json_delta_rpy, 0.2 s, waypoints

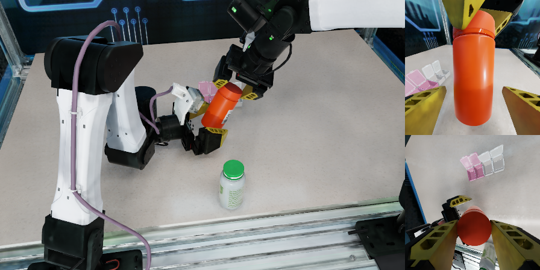R 316 -12 145, 31 37 -88, -20 -88 -43, 51. L 308 25 66, 23 -97 -12, -97 -24 2, 93. Camera -294 136 620, 71 -9 -70, -14 -99 -1

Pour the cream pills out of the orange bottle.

{"right": {"position": {"x": 0.3, "y": 0.0, "z": -2.9}, "rotation": {"roll": -0.4, "pitch": 0.2, "yaw": 0.2}, "grip": 0.35}, "left": {"position": {"x": 1.6, "y": -0.3, "z": 3.8}, "rotation": {"roll": -0.7, "pitch": -1.3, "yaw": 1.0}}}
